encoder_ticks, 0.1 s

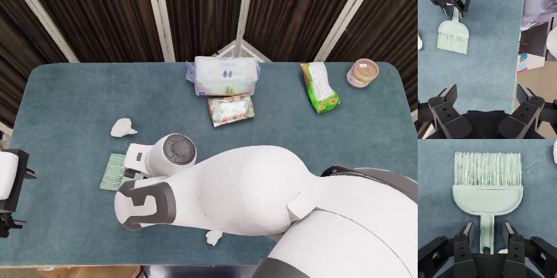R joints 14 33 29 -129 22 176 -111, 431 166 30, 7 40 -91, 99 -16 0, 43. L joints 7 -42 8 -154 5 111 54, 310 338 305, -2 -1 -100, -100 -4 2, 85. Camera 225 -22 843, 38 0 -93, 1 -100 1
2210,2420,2373,576,2302,4052,782,43,2128,1572,2139,300,2109,3312,2658,85

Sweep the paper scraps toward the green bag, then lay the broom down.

2193,2438,2391,574,2305,4075,768,43,2128,1572,2139,300,2109,3312,2657,85
